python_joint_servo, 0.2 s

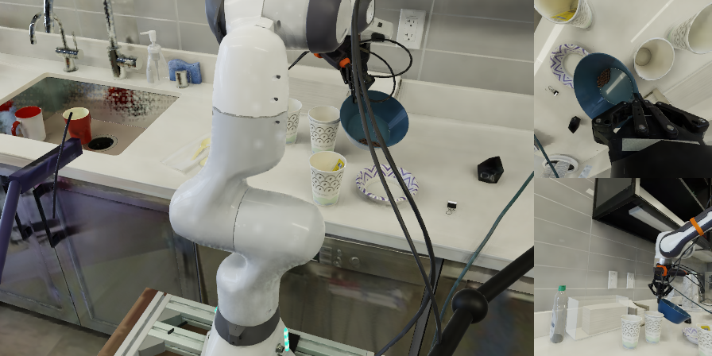R joints 1 10 -5 -109 -5 126 43, 630 -61 171, 11 -9 -99, 69 72 1, 4. Camera -589 -246 790, 76 27 -58, 33 -94 -1
arm.servo_j([0.016, 0.179, -0.093, -1.897, -0.079, 2.200, 0.743])
arm.gripper.move(0.004)

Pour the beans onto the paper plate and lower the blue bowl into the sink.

arm.servo_j([0.003, 0.136, -0.095, -1.985, -0.058, 2.288, 0.697])
arm.gripper.move(0.000)
